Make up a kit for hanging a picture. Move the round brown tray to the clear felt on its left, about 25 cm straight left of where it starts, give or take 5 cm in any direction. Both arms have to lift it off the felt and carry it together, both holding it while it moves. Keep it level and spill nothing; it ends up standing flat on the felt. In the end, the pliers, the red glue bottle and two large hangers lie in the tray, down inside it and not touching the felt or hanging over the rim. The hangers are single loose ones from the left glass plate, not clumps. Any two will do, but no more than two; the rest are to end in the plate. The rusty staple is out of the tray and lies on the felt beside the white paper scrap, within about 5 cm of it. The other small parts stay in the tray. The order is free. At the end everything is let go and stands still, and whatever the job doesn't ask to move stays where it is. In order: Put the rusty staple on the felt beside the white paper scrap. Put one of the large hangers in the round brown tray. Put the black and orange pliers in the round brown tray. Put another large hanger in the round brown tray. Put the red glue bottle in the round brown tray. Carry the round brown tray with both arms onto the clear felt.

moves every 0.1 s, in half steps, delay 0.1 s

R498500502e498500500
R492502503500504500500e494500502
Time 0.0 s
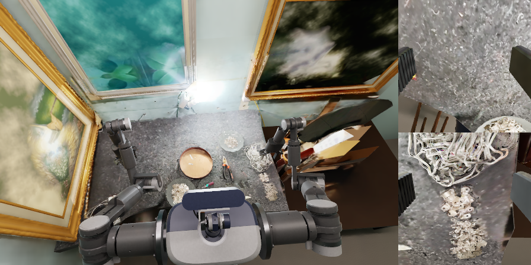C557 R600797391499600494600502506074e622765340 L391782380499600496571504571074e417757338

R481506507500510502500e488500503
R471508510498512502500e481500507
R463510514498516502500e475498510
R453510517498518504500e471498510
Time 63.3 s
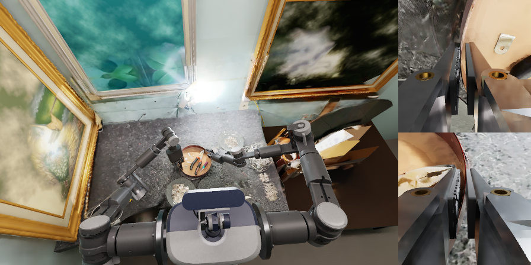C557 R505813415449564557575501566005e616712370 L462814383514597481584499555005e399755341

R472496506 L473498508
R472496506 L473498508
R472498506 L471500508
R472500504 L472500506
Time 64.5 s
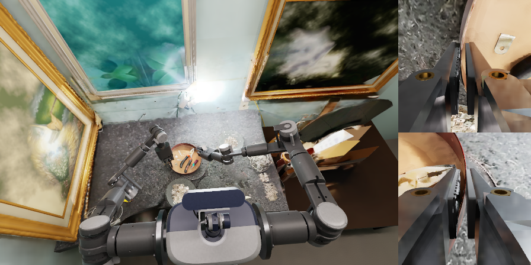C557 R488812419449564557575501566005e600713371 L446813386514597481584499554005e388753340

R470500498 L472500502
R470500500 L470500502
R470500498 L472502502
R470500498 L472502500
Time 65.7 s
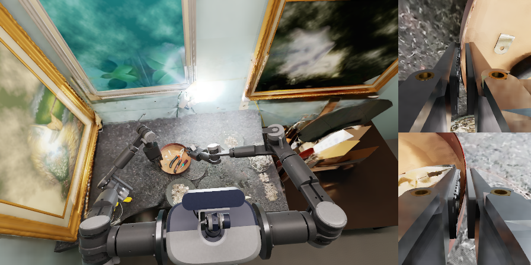C557 R471812418449564557575501566005e586718368 L428813386514597481584498554005e376753336

R470500492 L472502496
R472498492e487524491 L470500496
R472500492e489530489 L472500494
R473502490 L472502494
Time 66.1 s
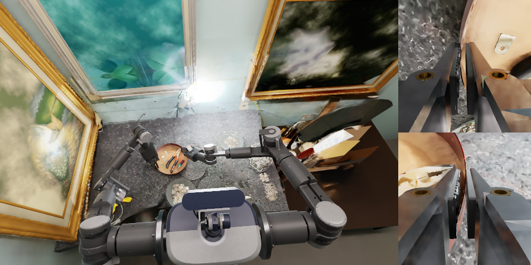C557 R465812417449564557575500566005e582720367 L423813385514597481584498554005e372753334

R471502490 L472502494
R470500492 L472500492
R473500490e485524489 L470500492
R473500490e487528487 L472502492
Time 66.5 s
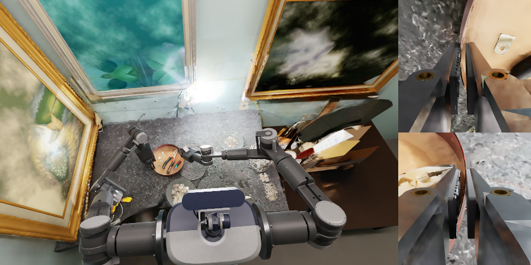C557 R460812416449564557575500566005e578723365 L417813384514597481584498554005e369753332

R473502488 L472502492
R473500488 L472500492
R473500488 L474500492
R483500491e493524487 L482502495
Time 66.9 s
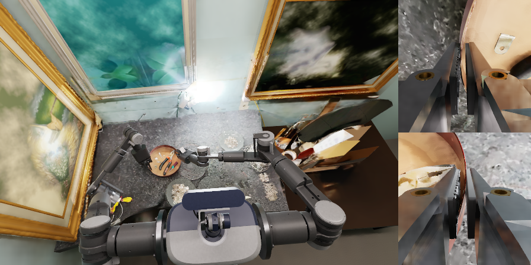C557 R455812414449564557575501566005e575727362 L412813382514597481584498554005e365753329

R484500493e497530488 L484502495
R485502491 L482500493
R483502491 L482500493
R484504493 L484504493
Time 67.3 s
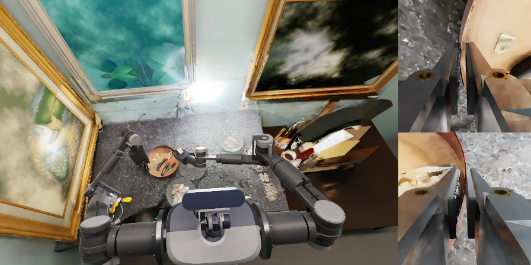C557 R451812413449564557575501566005e573731360 L409813381514597481584498554005e363753327

R486504493e493524487 L486506495
R486504493e495528486 L486506495
R489506491 L488506495
R490508493 L492508497
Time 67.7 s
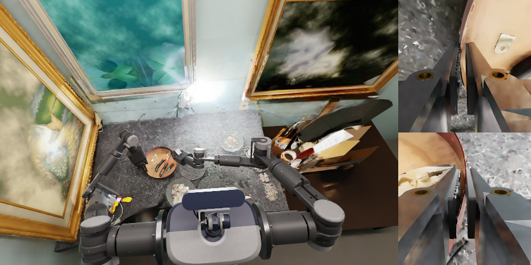C557 R449813412449564557575501566005e571734358 L406814379514597481584498554005e361753326

R492508495 L494508498
R494508498e499522488 L494508498
R496508498e501526486 L494508500
R496510494 L494506500
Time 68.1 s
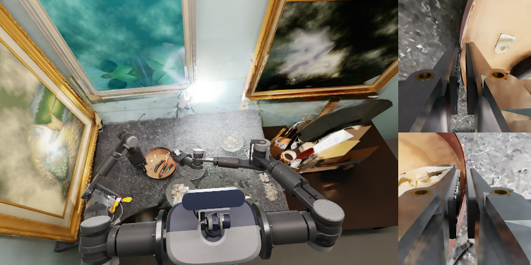C557 R448815412449564557575500566005e570736356 L405816379514597481584499554005e360753325

R496506496 L496506498
R496504498 L496504498
R498504498e501518490 L496504500
R498504498e503522488 L498506500
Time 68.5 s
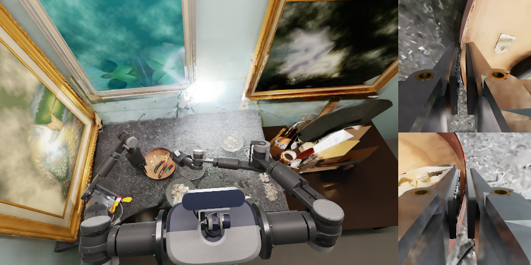C557 R447816411449564557575500566005e569739355 L405817379514597481584498554005e360754324

R498508498 L500506500
R498506498 L498504500
R498504498 L498504500
R498506498 L498506500
